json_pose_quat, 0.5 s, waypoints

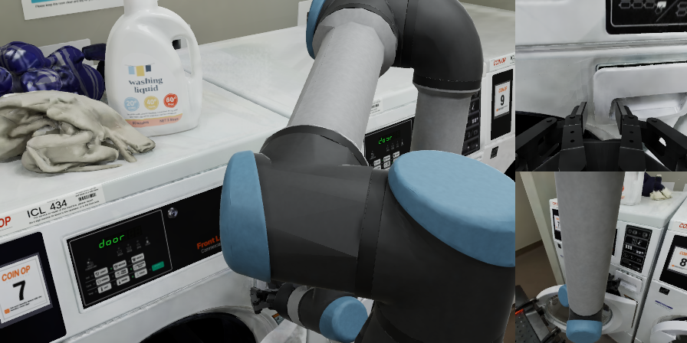R 539 -133 35, 91 0 -42, 0 -100 0, 34. Camera -271 348 797, 77 -44 -46, -50 -87 0
{"arm": {"position": [0.539, -0.133, 0.035], "rotation": [0.001, -0.841, -0.002, -0.540], "gripper": 0.034}}

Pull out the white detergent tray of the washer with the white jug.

{"arm": {"position": [0.539, -0.133, 0.033], "rotation": [0.001, -0.842, -0.002, -0.539], "gripper": 0.008}}
